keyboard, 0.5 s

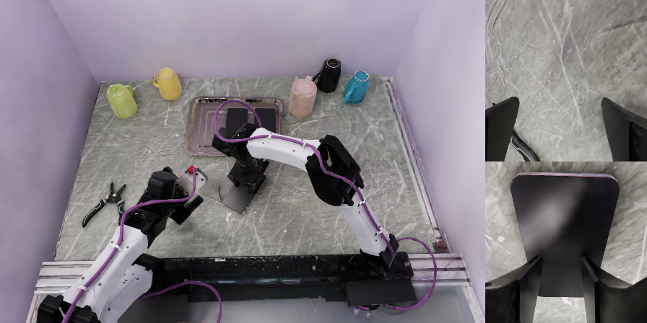R -8 941 463, 9 99 14, 86 -1 -50, 41. L -217 883 403, 12 70 71, 71 43 -55, 85. Camera 965, -1 86 51, 100 2 0

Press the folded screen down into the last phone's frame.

R> a26 r83 w12 i6 q1 j10 L> d12 r11 w3 k1 q1 l4
